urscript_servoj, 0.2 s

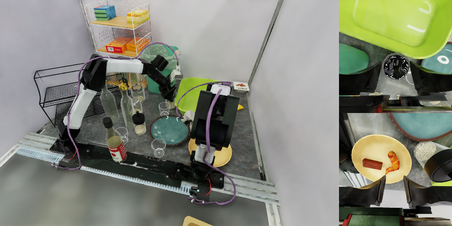R joints -7 72 47 -69 -9 -110, 178 -327 77, -3 16 -99, 97 23 1, 55. L joints -39 131 112 -32 21 23, 422 -85 87, 25 -65 -72, -93 -37 1, 84. Camera -359 -259 682, 72 17 -68, 23 -97 0
servoj([-0.1225, 1.2487, 0.8267, -1.2112, -0.1502, -1.9120]) # right
rq_move(87) # right
servoj([-0.6733, 2.2934, 1.9511, -0.5570, 0.3590, 0.4090]) # left
rq_move(0) # left

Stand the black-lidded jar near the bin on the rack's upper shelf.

servoj([-0.1577, 1.2369, 0.9156, -1.2819, -0.1728, -1.7809]) # right
rq_move(85) # right
servoj([-0.6773, 2.2894, 1.9489, -0.5271, 0.3456, 0.3920]) # left
rq_move(12) # left
